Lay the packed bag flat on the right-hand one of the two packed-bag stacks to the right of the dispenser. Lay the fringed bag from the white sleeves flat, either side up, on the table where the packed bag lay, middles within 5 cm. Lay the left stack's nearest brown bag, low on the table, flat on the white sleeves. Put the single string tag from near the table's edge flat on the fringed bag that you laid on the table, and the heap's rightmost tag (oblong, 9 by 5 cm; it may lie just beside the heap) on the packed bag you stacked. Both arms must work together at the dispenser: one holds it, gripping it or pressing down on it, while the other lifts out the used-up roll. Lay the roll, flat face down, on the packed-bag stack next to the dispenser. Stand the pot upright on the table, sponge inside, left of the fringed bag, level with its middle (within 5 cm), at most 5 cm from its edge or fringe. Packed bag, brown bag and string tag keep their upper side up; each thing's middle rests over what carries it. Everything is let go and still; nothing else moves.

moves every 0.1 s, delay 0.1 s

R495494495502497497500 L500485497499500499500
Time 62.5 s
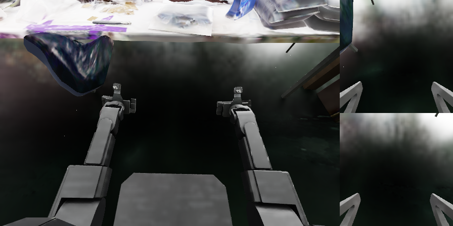C559 R576633346512556582599486496099e578607229 L440632350492554583599516499099e432606233

R490487492504494493500 L500469495498501499500
R485485487505492491500 L500454496501501499500
R486484487505491491500 L496450496502500499500
R488482488505491491500 L494451495501500499500
R494486493503494494500 L495465499
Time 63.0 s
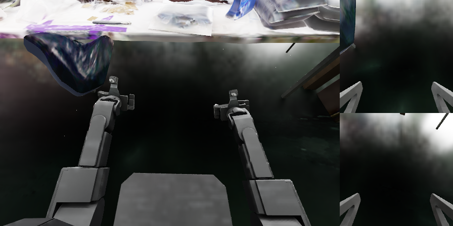C559 R570628341508550586596473506099e580606224 L441619345495561579599512498099e431606233

R493486492503494494500 L495464499503500501500
R490484490505493492500 L496461497500500500500
R486483487506491491500 L495448498502501499500
R491490491503494494500 L495459502504501500500
R492488492503495494500 L495462500503500501500
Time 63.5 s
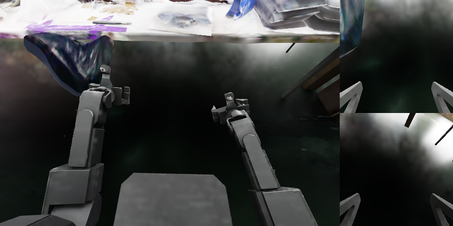C559 R564622337503544590592463515099e584605219 L441604344496562578599510496099e429605235

R490484490505493492500 L497463495
R485483486505491491500 L496449498502500500500
R492489490503494494500 L495460500503500500500
R491487492503494495496 L495462500504500500500
R489485490504493492495 L497463494500500499500
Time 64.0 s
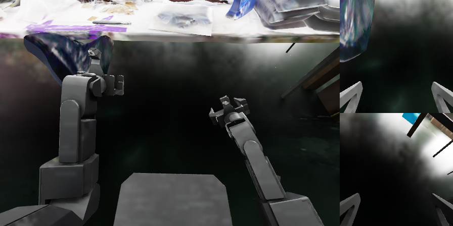C559 R559617333498538592585451521098e587604215 L441592341498566575600508495099e426603241

R486483486505491490500 L495452495501500500500
R490489490503494495500 L495460500504500501500e484489518
R491488491504494495500 L495463498504500500500e481488517
R488486490505493492500 L498465493499501500500
R485484486505491491500 L501453496501501500500
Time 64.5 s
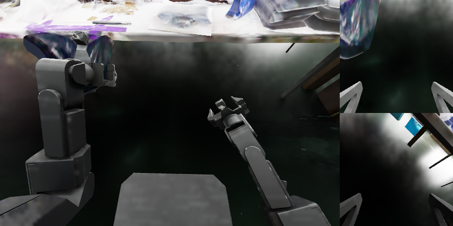C559 R553611328492532594574439527094e591602214 L439578338501569572600501498099e416595249

R490489490503494495500 L499463498503503505500
R491488491503494494500 L495468494501504510500
R488486489504492492500 L509471492498502498500e448425525
R485483486505491491500 L497455492500503506500
R492489490504495494500 L495465495503502504500
